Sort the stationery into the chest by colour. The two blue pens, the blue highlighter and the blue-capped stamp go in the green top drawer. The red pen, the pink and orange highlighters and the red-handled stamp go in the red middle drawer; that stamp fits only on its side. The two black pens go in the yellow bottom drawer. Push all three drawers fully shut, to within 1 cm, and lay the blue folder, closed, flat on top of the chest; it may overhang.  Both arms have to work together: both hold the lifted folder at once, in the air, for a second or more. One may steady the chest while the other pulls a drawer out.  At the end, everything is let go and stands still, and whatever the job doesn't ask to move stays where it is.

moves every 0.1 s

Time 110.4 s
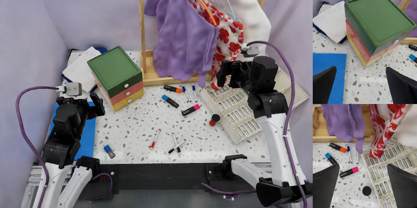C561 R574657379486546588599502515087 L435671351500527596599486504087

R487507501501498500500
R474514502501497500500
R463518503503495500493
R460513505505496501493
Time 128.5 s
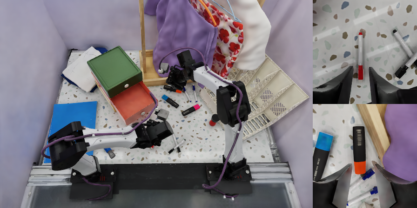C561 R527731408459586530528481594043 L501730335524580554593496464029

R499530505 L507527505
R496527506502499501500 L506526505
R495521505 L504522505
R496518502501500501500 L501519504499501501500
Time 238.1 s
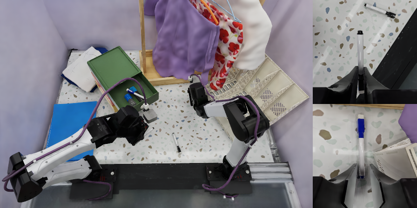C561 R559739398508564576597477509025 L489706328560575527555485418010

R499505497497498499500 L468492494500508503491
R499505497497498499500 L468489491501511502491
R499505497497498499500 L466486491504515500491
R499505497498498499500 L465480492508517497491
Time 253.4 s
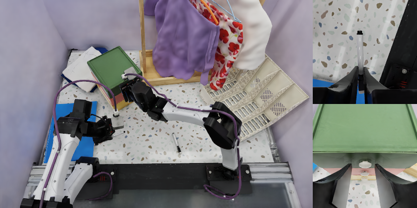C561 R466693385443529577580498560043 L457707328562577517530496405010

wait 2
R506500492
R511500485
R515510482
R517519481
R514526485
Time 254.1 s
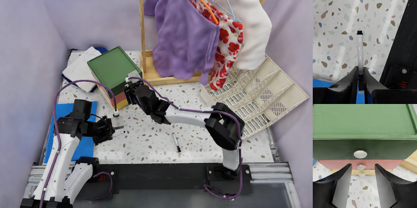C561 R470697384444530578581497559043 L457707328562577517530496405010

R510532487501499502500
R508535488
R506540490
R501546492
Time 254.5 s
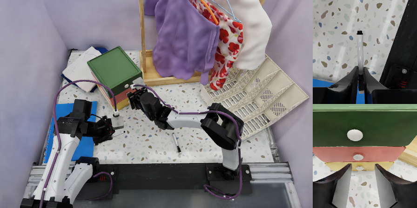C561 R473705382444527578581499559043 L457707328562577517530496405010

R498551493
R496550494
R496543494
R497536494
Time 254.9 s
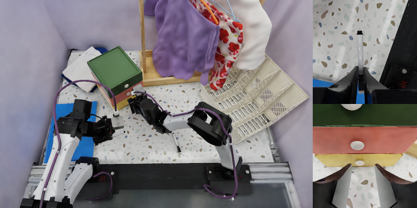C561 R472718383444527578581499559043 L457707328562577517530496405010

R499525493
R500523493
R500522492
R500525492498499497500
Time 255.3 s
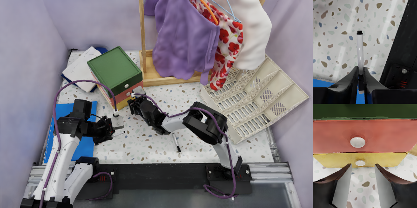C561 R471721383443525579581500559043 L457707328562577517530496405010

R501527492497499496500
R501525492498499496500
R500521493498499497500
R499520493498499498500
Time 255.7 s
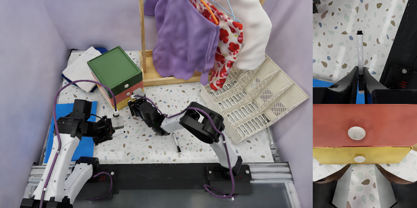C561 R471725383444526578581499559043 L457707328562577517530496405010

R499519493498499498500
R499515493
R499511493
R499508493
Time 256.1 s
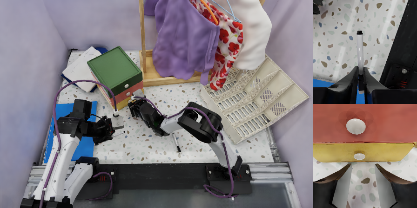C561 R471728383444527578581499559043 L457707328562577517530496405010

R499508493
R499508493
R500508493
R500507494
R501506496
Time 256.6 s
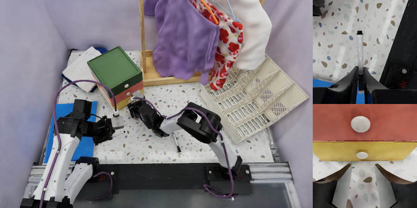C561 R470728382443527578580499559043 L457707328562577517530496405010

R503506498
R503506499
R503505499
R502503500
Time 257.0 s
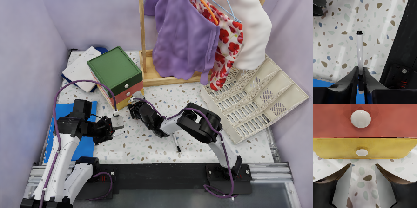C561 R470730382443528577580498560043 L457707328562577517530496405010

hold
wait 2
R498499504
R495499507
R493499510
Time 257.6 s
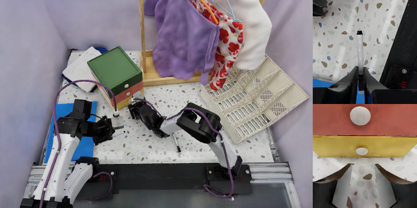C561 R470731381443529577580498560043 L457707328562577517530496405010

R490497513
R488494515
R488492515
R490493514
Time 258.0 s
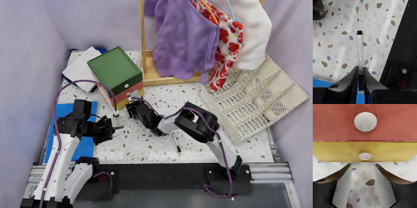C561 R467731383443529577580498559043 L457707328562577517530496405010

R493495514
R495495512
R497495510
R497494508
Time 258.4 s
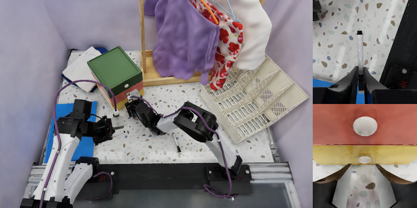C561 R467731385444529577581498559043 L457707328562577517530496405010

R497493507
R497493507
R497493507
R497493507501499500460
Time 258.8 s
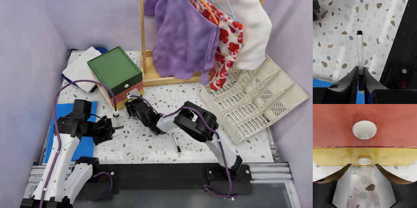C561 R466731386443529577580498559037 L457707328562577517530496405010

R498495505501499500460
R499498502501499500469
R499498501500500500479
R499498501500500500478
R499498501500500500478
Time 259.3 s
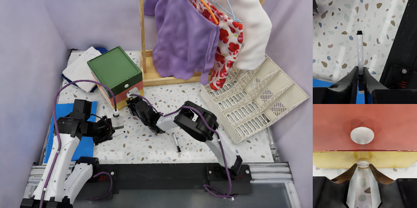C561 R466730386444529577580498559022 L457707328562577517530496405010

R503498496
R506499492
R512499483
R518499475
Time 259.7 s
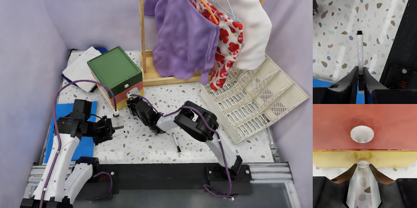C561 R467730385443528577580499560022 L457707328562577517530496405010

R523499468
R525499466
R525498465
R525498465
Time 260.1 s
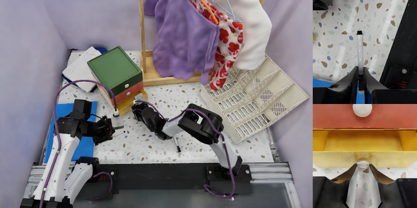C561 R473730377442528577580499560022 L457707328562577517530496405010

R525498465
R524498465
R523498466
R521498469
